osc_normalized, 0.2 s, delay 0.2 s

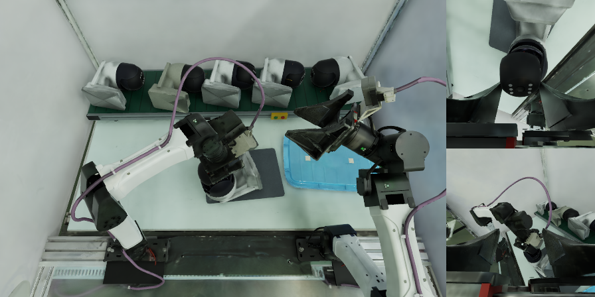R 177 -137 464, 43 87 25, 88 -35 -32, 86. L 204 57 199, 24 -18 -95, -88 -45 -14, 73. Camera -175 8 951, 51 2 -86, 1 -100 -2

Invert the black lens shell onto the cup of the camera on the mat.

[0.000, 0.000, 0.000, 0.000, 0.000, 0.000, -1.00, -0.023, -0.012, 0.002, 0.005, 0.003, -0.001, 0.25]
